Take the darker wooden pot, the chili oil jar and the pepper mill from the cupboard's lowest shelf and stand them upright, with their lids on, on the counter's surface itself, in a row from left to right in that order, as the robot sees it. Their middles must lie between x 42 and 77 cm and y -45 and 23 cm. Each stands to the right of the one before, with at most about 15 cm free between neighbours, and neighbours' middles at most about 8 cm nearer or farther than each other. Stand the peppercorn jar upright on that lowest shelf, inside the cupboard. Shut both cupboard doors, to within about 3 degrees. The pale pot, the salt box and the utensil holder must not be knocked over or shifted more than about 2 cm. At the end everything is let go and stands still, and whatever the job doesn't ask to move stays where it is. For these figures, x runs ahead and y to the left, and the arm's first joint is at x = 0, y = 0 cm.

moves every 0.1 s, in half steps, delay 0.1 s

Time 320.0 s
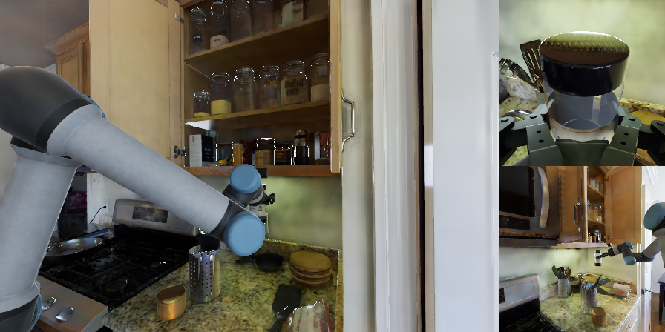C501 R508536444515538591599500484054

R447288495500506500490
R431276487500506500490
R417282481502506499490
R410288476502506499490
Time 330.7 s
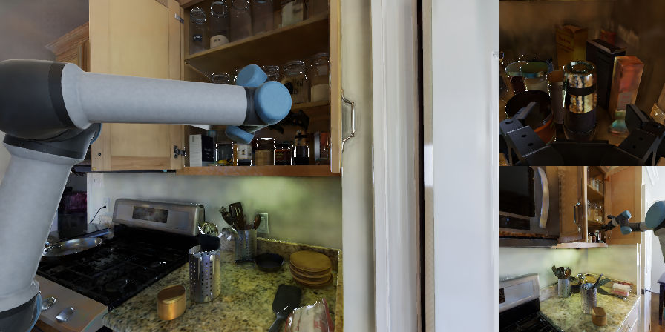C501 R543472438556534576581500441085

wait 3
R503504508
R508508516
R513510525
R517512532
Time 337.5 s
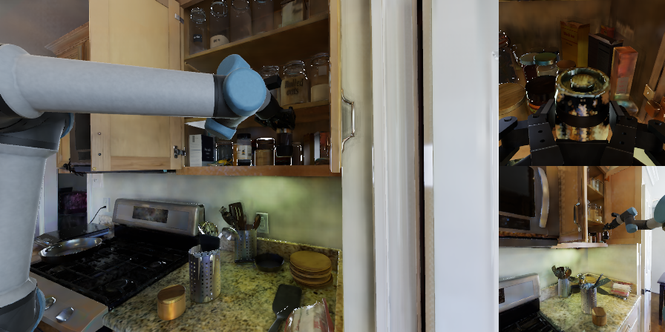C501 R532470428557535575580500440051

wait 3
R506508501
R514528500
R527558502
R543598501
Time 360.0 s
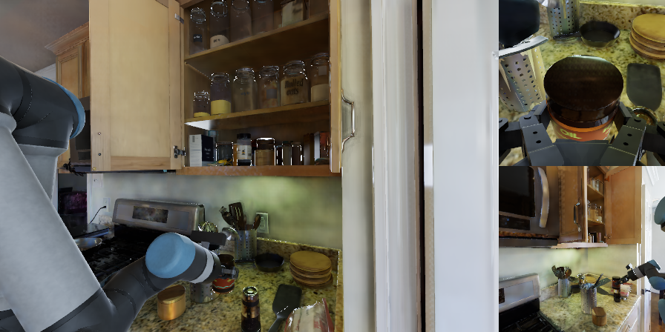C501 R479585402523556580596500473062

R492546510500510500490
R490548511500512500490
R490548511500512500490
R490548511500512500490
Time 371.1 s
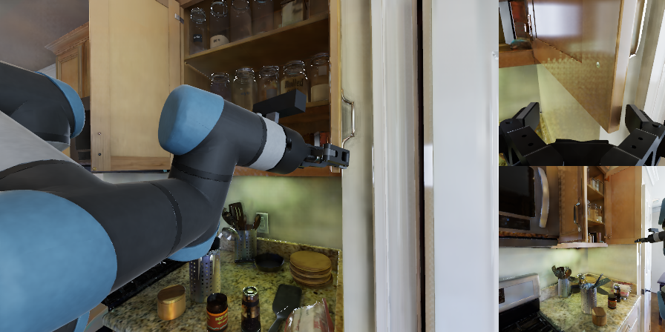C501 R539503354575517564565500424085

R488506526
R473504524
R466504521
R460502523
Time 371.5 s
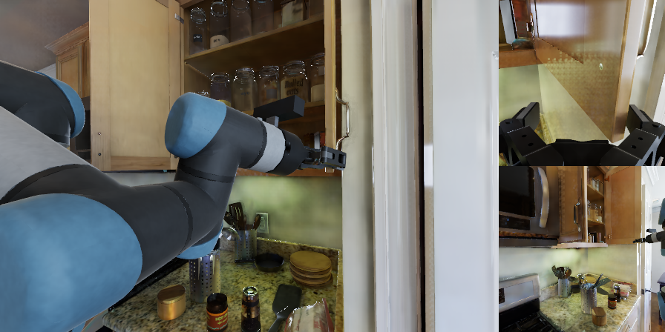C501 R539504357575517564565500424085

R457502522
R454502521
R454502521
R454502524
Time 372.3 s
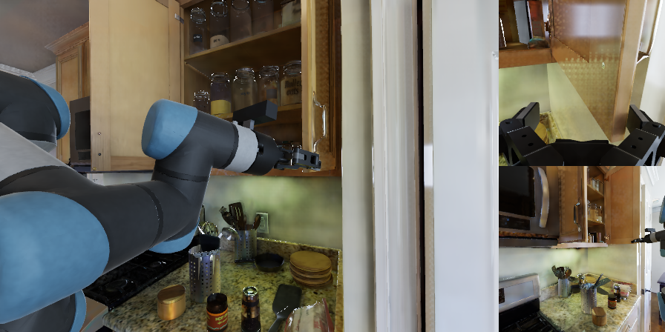C501 R529504362575517564565500424085

R456502527
R456500527
R456500527
R456502527
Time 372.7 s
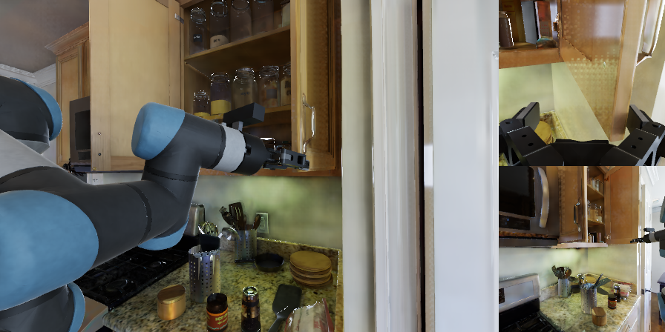C501 R524504365575517564565500424085

R457502529
R457502529
R460502530
R460502530
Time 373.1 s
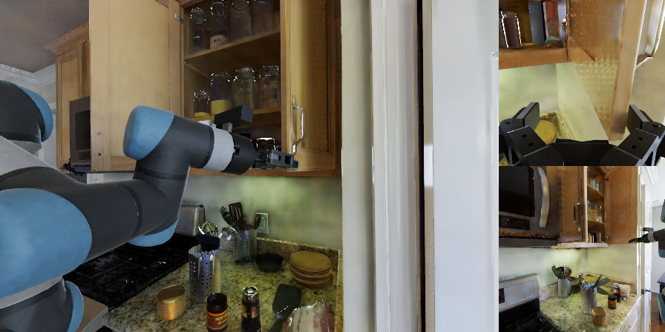C501 R519503368575517564565500424085

R461502531
R461502531
R461502531
R462502533
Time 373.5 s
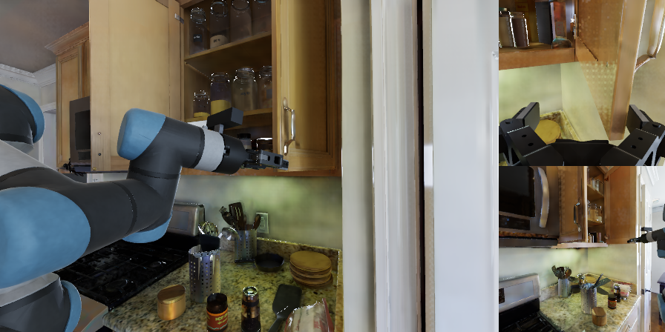C501 R515503372575517564565500424085

R462502533
R463502535
R464502534
R464502534
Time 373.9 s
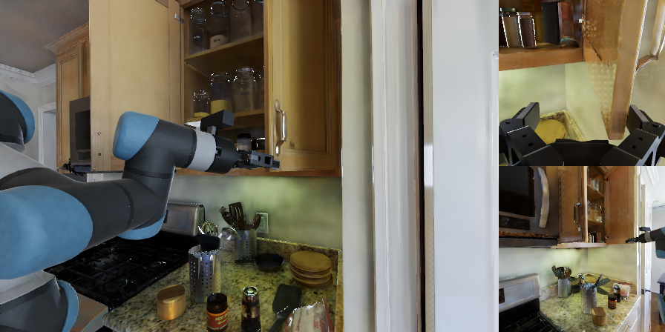C501 R510503376575517564565500424085

R464502537
R464502537
R466502535
R467502537
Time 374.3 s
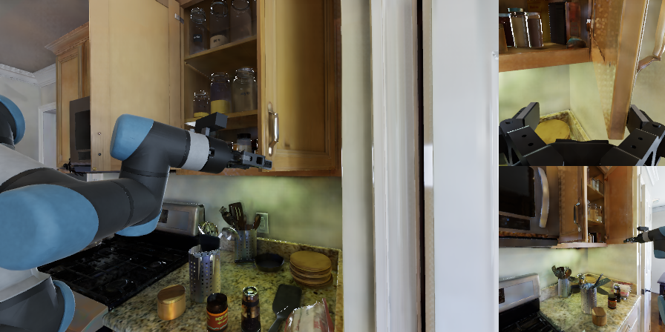C501 R506503380575517564565500424085

R467504537
R468504539
R468504539
R468502539
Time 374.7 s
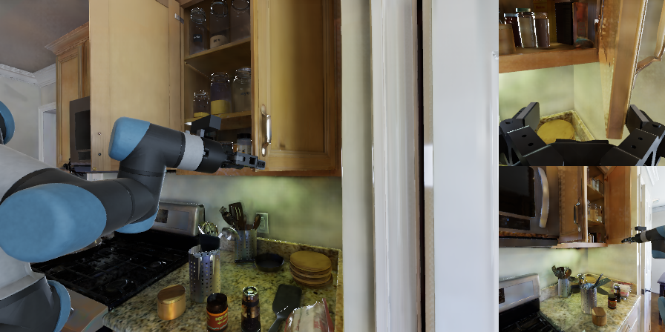C501 R503503384575517564565500424085

R469502541
R469502541
R470502540
R472502538
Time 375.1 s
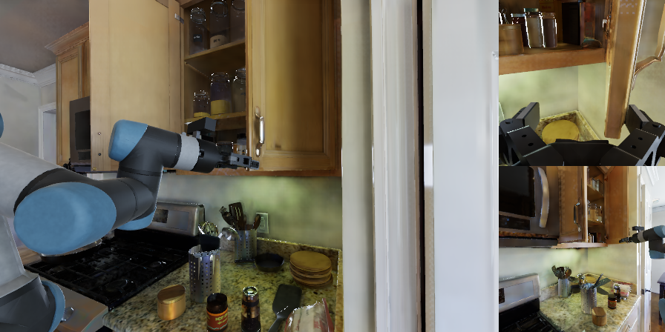C501 R499503389575517564565500424085

R473502540
R474502542500498500500
R476504541
R477502543
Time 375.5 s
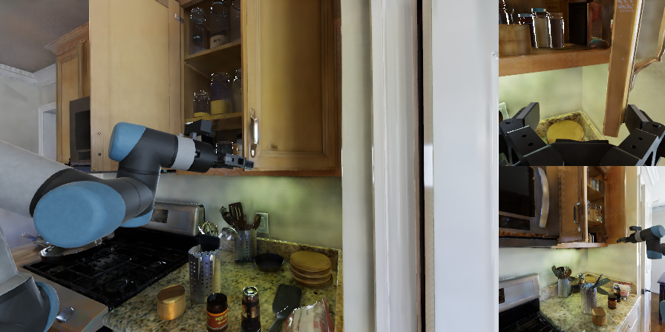C501 R496503394575517564565500424085

R477502543500496500500
R478502544
R477502543500494500500
R480502543
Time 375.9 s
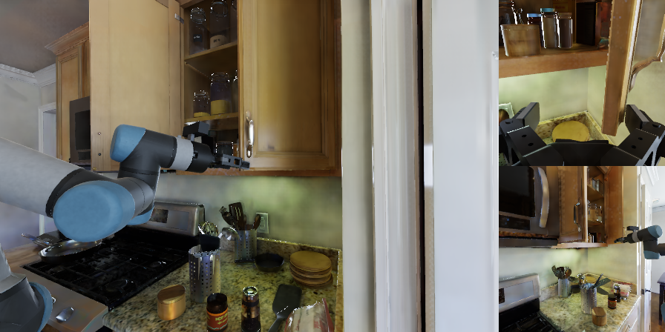C501 R493504399574517565566500425085

R480502543500494500500
R481500545500494500500
R481500545500494500500
R481500545500492500500
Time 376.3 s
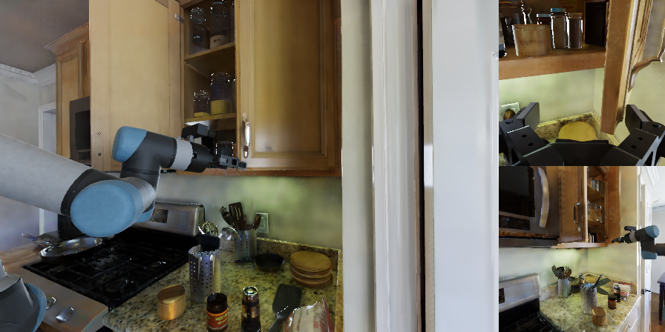C501 R491504404572517567568500427085

R482500547500492500500
R482500547500492500500
R483502546500492500500
R486502546500492500500
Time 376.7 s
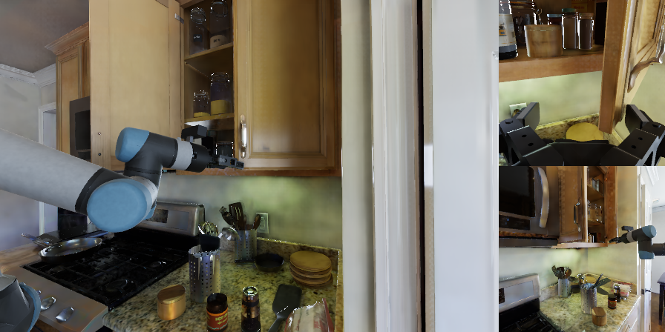C501 R489504409570517569570500429085

R486502546500490500500
R487502548500490500500
R486500546500490500500
R487500548500490500500
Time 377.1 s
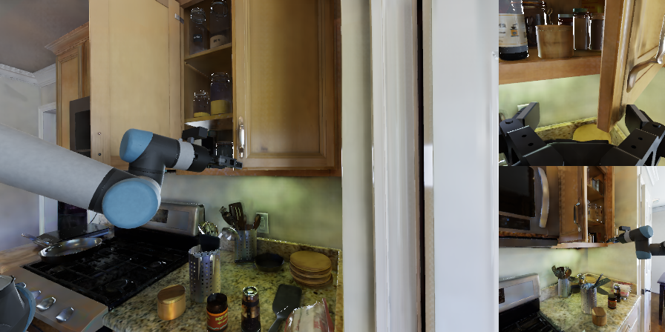C501 R487504415568517572573500431085

R487500548500488500500
R488500550500488500500
R490502549500488500500
R490502549500488500500
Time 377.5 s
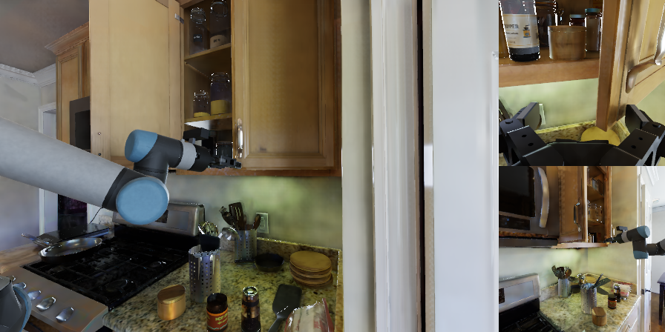C501 R485504421564517575576500435085

R493502549500488500500
R493502549500486500500
R493502549500486500500
R494502548500486500500
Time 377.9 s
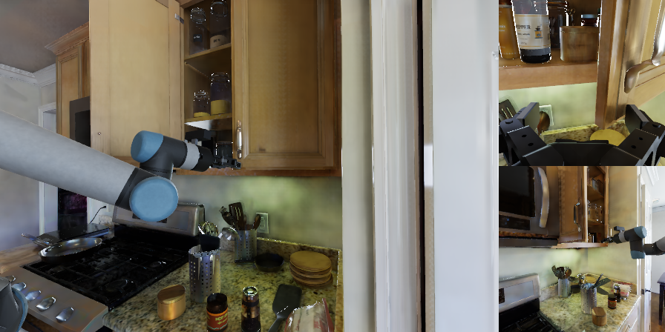C501 R484504426560517578579500439085

R496502550500486500500
R497502552500486500500
R497500549500486500500
R498500550499486498500
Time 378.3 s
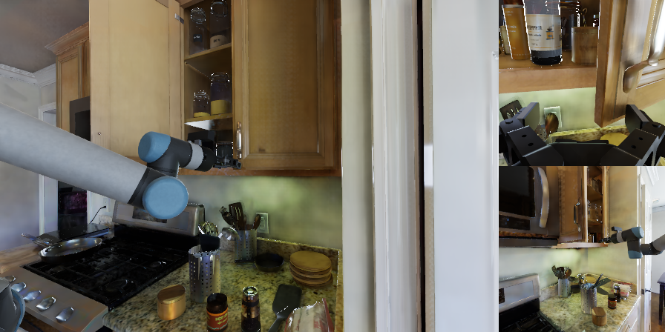C501 R484504432556517581582501443085

R498500550499486498500
R501502551499486498500
R500502549498486501500
R503504550498486501500
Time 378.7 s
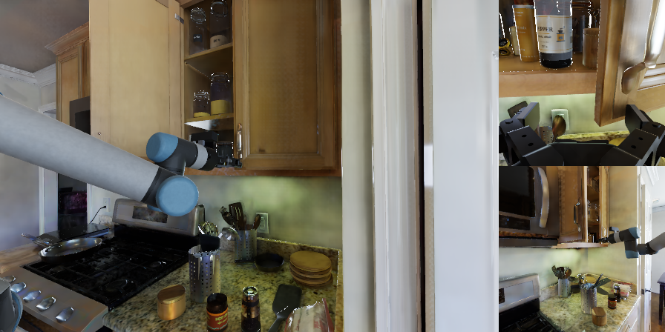C501 R484503438551517584585500448085

R504504549498486501500
R504504549500486500500
R506504548500486500500
R504504537500488500500
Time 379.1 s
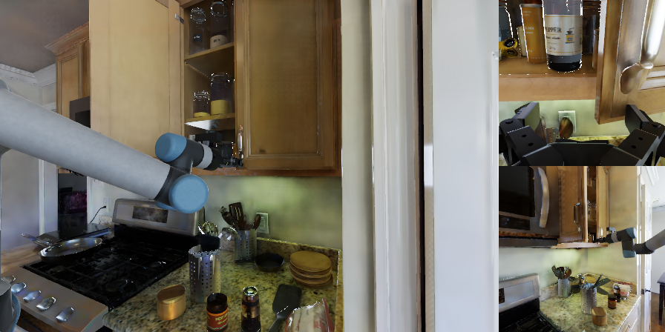C501 R484503444547517587588500453085

R505502535500490500500
R506502532500492500500
R506502532500492500500
R506502532500492500500
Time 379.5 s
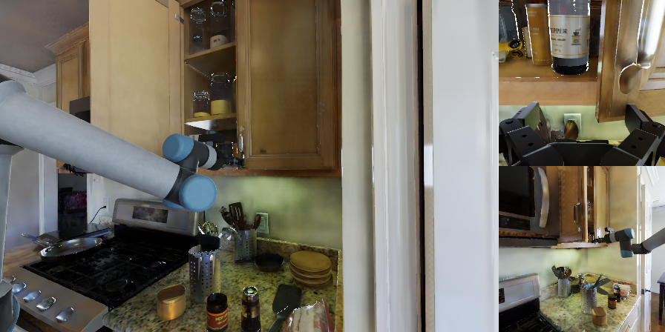C501 R485503448543517589590500457085

R506504529500494500500
R506504529500494500500
R506504525
R505504523
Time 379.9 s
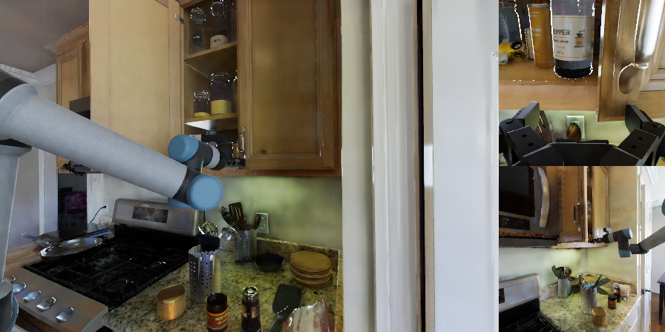C501 R486503451540517590591500459085

R505504520498496501500
R504504518
R503504517
R503504517500496500500
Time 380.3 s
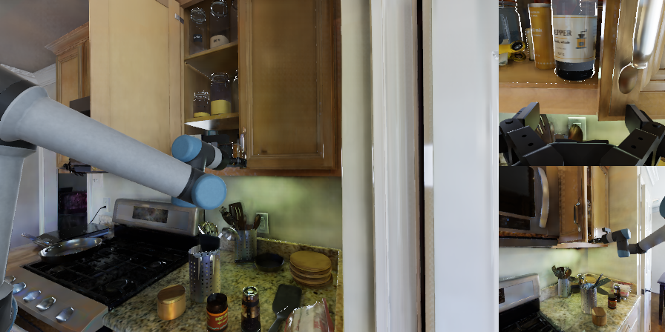C501 R486503454539517590592500460085

R502504515
R504504514
R503502512
R503502512
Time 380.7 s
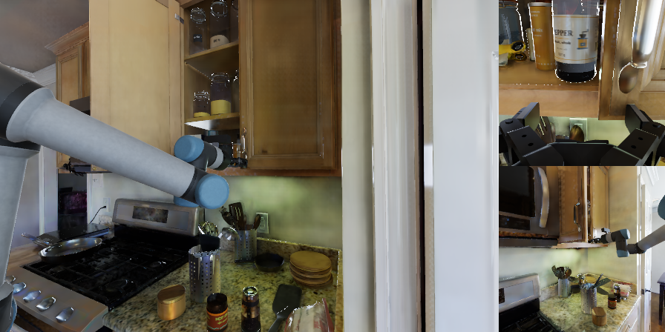C501 R487503455538517591592500461085

R502502511
R502502511498498501500
R502504511
R504504510
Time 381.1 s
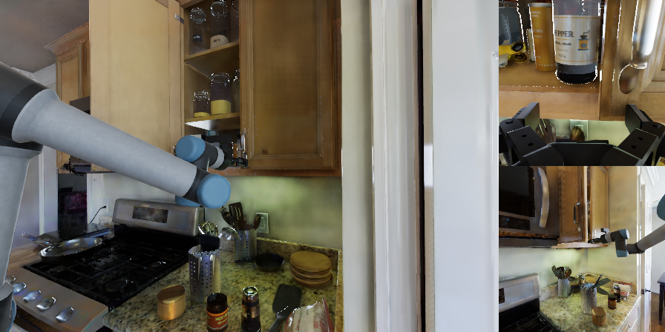C501 R487503456538517591592500462085

R504504510
R502504511500498500500
R502504511
R502504511
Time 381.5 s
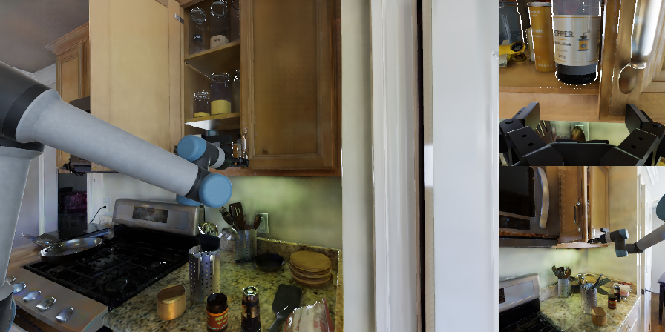C501 R488503457537517591592500462085

R501504509
R501504506
R500504504
R500502504
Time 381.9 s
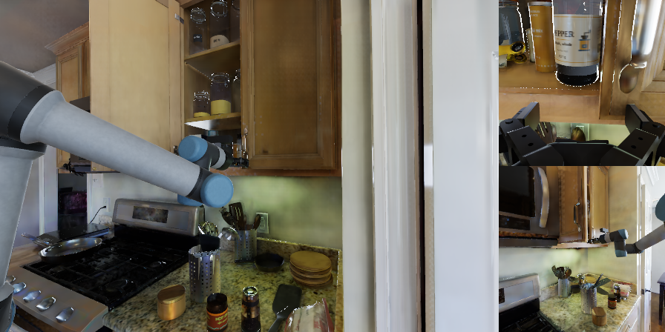C501 R488503458537517591593500462085

hold
hold
hold
hold
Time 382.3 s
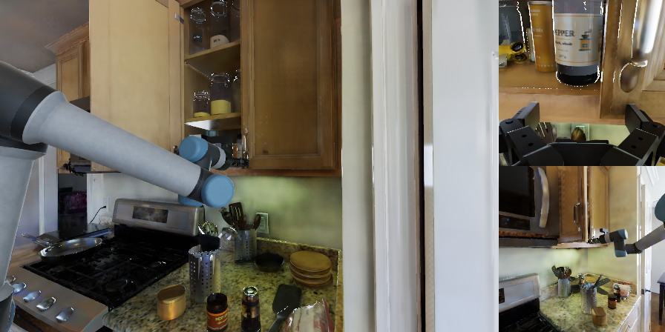C501 R488504459537517591593500463085

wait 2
R478496502500498500500
R416486509499494498500
R327472513499488498500
R225458508499480498500
R255464503500482500500
R191462480498478501500
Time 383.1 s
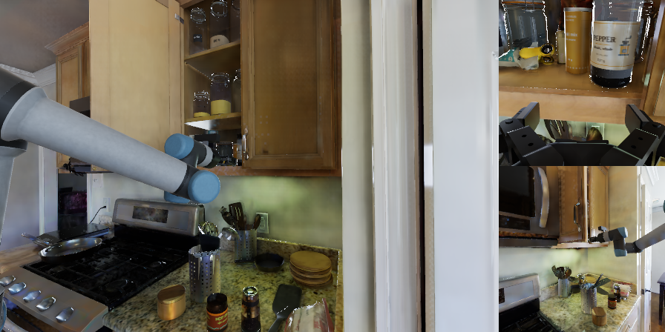C501 R471501461533517593594500467085

R264474477498484501500
R205476445498478501500
R274484450500484500500
R220492412500478500500
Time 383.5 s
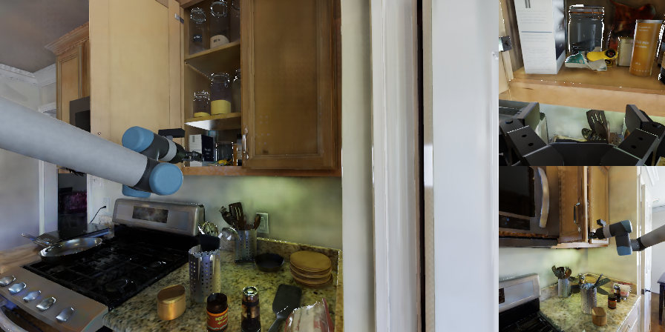C501 R438497459525518595597500475085

R287496425500484500500
R246506389500478500500
R309506409500484500500
R285516377500480500500
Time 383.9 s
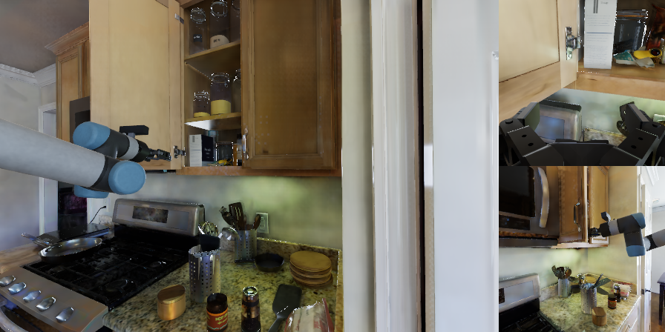C501 R408496449517518597598500483085

R285526358500480500500
R330524382500484500500
R348528380500484500500
R389524404500488500500
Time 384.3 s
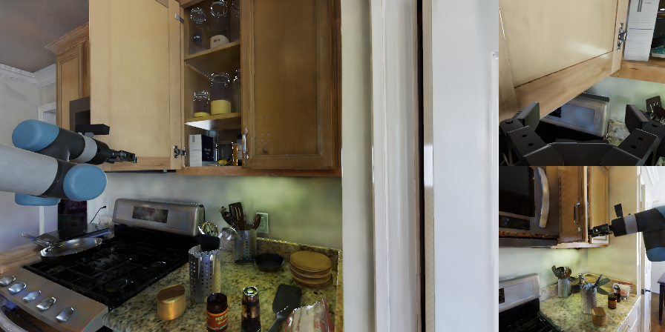C501 R384498435509518598600500491085

R425518431500490500500
R454514456
R477508474
R489506486
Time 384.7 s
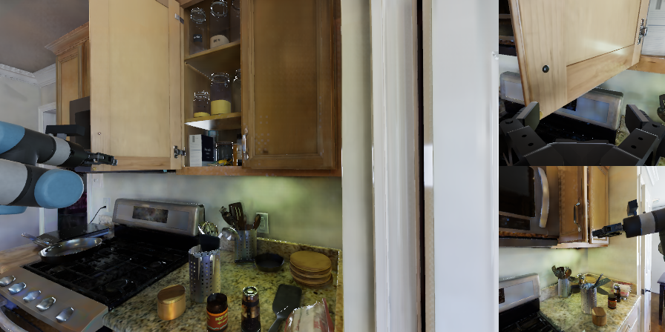C501 R373500426505517598600500495085

R495504491
R497504495
R498504497
hold
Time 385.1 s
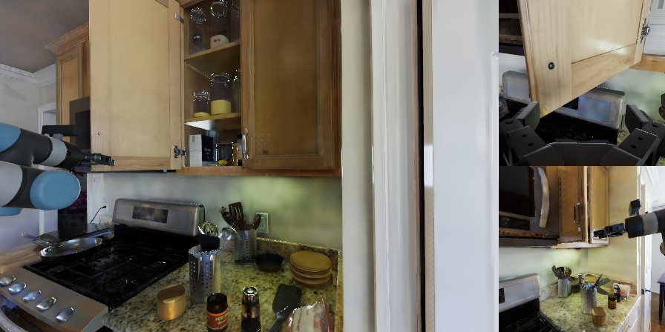C501 R372501425504518598600500496085

hold
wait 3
R491500508
R483502515500502500500
R474504523
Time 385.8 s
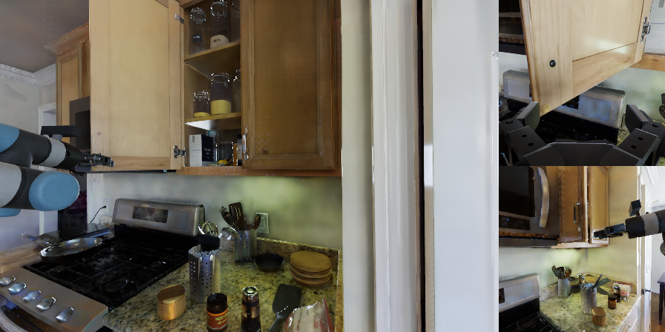C501 R371501425504518598600500496085

R470502528
R472504534
R477504538502502499500
R480504543
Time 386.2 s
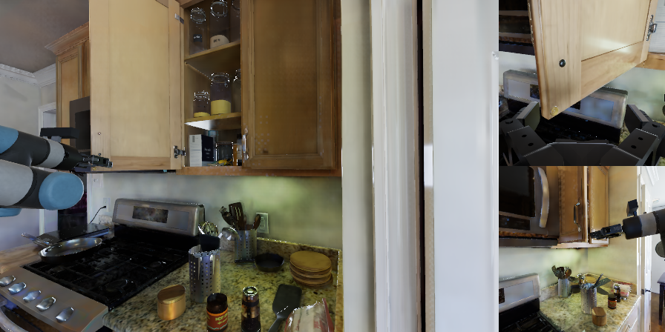C501 R368502428505518598600500495085

R482504544503502501500
R491504546
R498504546501504502500
R504506549
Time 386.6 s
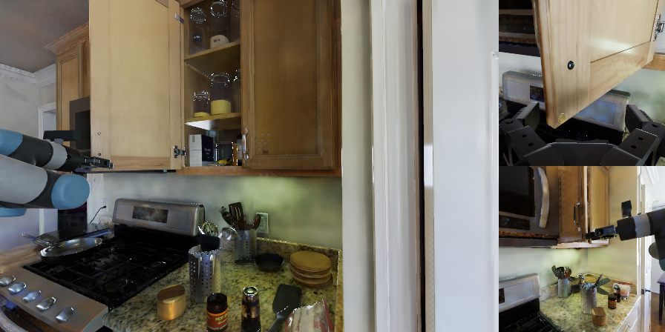C501 R366503433506517598600500494085

R509504544
R517504527500504500500
R524500509500506500500
R534500493500508500500
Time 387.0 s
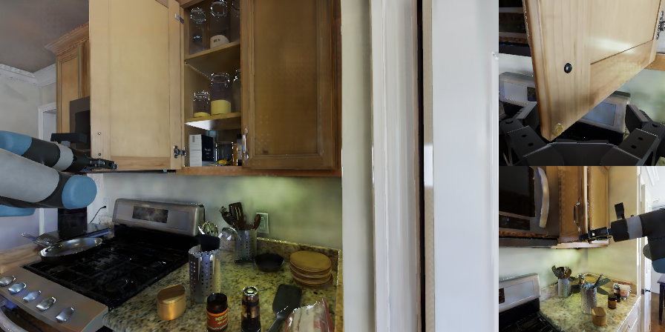C501 R367504437507518598600500493085

R537498484500508500500
R539498476500510500500
R539498471500510500500
R539500469500512500500
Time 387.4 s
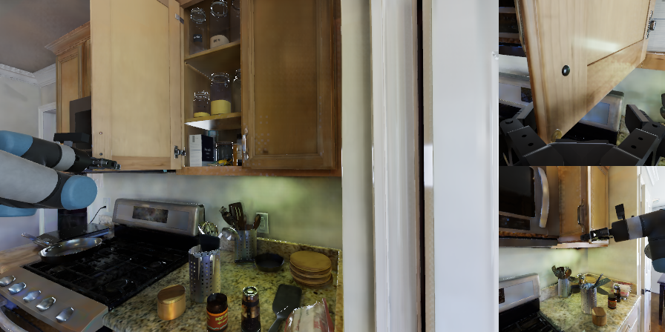C501 R371504436510518598599500490085

R538500467500512500500
R538500467500514500500
R540500466500514500500
R541500468500516500500
